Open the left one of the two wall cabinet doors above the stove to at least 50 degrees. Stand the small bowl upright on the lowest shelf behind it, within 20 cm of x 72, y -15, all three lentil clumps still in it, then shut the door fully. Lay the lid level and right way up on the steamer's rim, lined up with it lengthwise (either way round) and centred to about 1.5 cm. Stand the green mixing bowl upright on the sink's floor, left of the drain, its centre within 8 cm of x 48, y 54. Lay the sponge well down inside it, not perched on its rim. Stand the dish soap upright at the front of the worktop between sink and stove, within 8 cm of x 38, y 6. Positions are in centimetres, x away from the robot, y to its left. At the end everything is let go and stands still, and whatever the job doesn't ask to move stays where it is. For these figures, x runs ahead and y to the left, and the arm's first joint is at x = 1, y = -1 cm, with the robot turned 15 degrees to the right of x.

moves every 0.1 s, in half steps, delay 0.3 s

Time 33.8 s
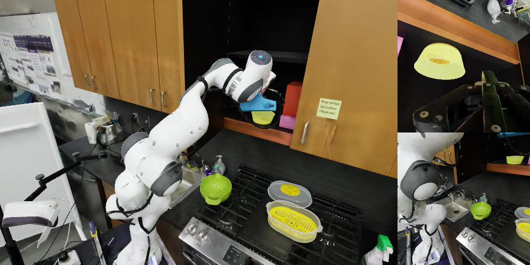C525 R556585490511572569401501515001e459595389

R443500455500520514500
R439504454498524514500
R437504452497524512500
R436504448497528512500
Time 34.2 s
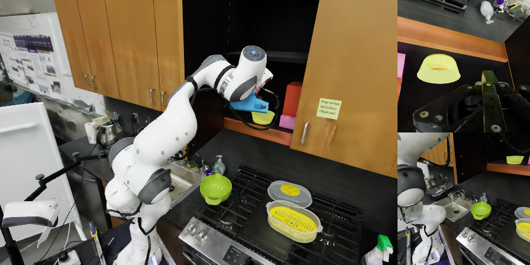C525 R548581480513572568403493525001e451597383

R436504444495528511500
R438508446495528511500
R436508444495530511500
R436508444495530511500
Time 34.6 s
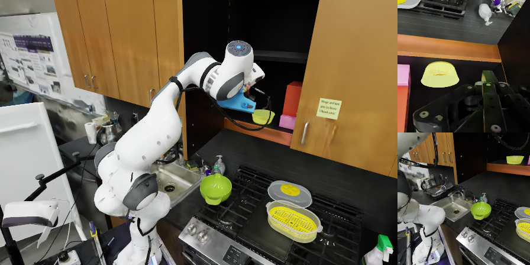C525 R538577471518573566408488538001e442598378

R440508446495530511500
R440506446494530513500
R442506447494530513500
R446506449494530513500
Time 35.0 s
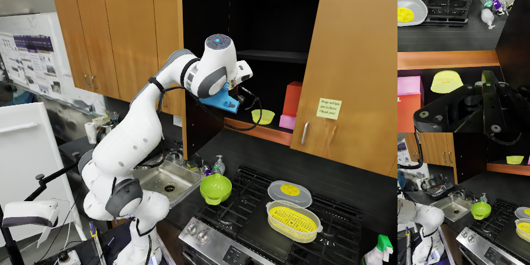C525 R527574461524575562415485551001e431600375

R446506447495530511500
R444504447495530511500
R446504449495530511500
R446500449494530513500
